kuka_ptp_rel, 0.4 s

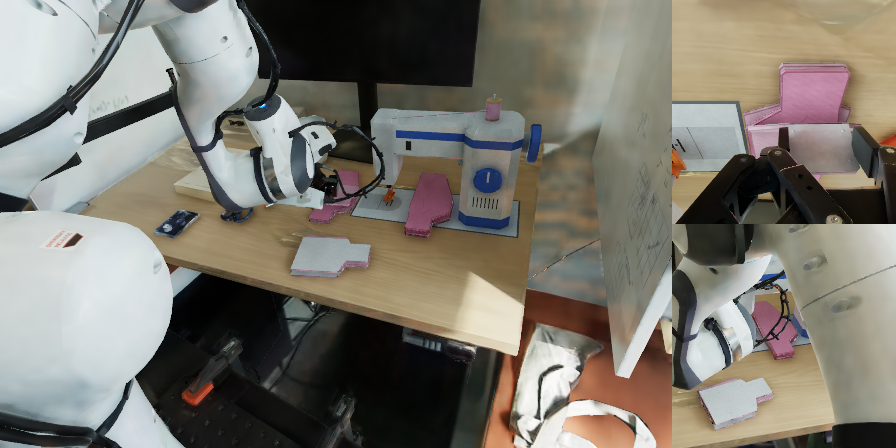R joints 28 48 -10 -114 -9 192 19, 650 238 53, 48 12 -87, -23 97 1, 53. Camera -14 -303 610, 64 48 -60, 53 -84 -11

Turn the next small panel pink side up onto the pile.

PTP_REL {A1 -0.02, A2 0.85, A3 0.11, A4 0.15, A5 0.21, A6 0.38, A7 0.01}
GRIP(34.6)
